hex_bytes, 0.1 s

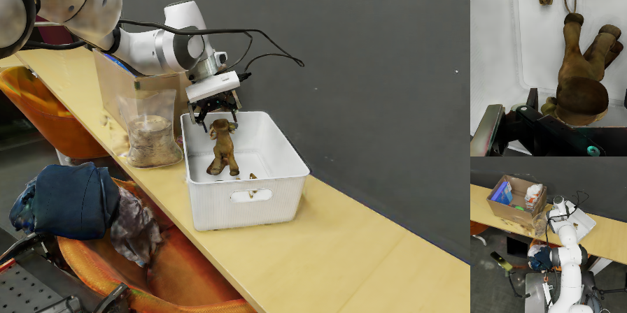R -24 393 783, 29 95 10, -93 31 -21, 89. Camera 549, 2 54 84, 100 -5 0

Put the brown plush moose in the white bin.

8008027C6800800800001
